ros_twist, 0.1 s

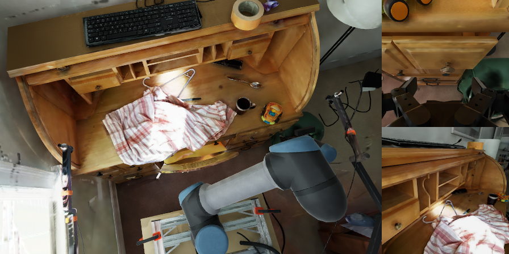R 343 -578 128, 56 -1 -83, -2 -100 0, 85. Camera 153 36 1260, 32 -9 -94, -26 -96 0

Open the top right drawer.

twist: {linear: {x: 0.000, y: -0.008, z: -0.006}, angular: {x: 0.00, y: 0.00, z: 0.00}}
gripper: {position: 0.085}
